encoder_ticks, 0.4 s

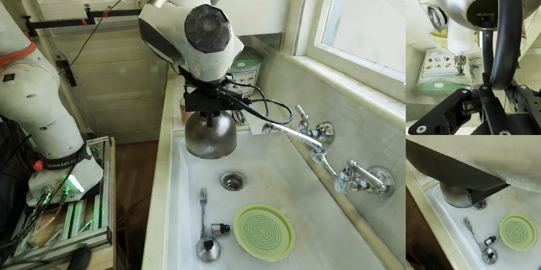R joints 6 -11 -33 -141 53 112 -127, 460 -30 258, 28 75 -59, -94 35 0, 22. Camera 245 -604 509, 25 77 -58, 94 -34 -5
2117,1922,1668,446,2655,3322,606,22

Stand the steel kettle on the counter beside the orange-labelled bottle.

2110,1763,1737,458,2580,3293,792,0
